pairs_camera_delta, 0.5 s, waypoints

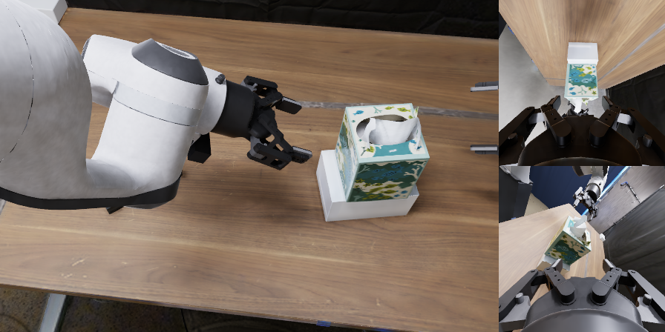R 356 -75 729, -88 -1 47, -7 -99 -15, 85. L 78 -53 710, 84 21 50, -11 -84 53, 85. Camera 796, 0 -54 -84

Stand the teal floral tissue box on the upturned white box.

R: position x=-2 y=-1 z=+1 rotation rx=+0.1 ry=+0.4 rz=-0.2 grip=+1 | L: position x=+3 y=+0 z=+2 rotation rx=-0.1 ry=+0.0 rz=+0.2
